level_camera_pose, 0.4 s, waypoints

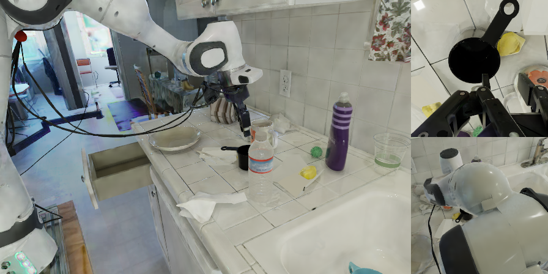R 106 342 791, 20 98 2, -9 0 100, 39. Camera 460, -3 41 91, 100 8 0
R526586448520598502491500600039

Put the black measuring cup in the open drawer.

R526602448520598502491500600039
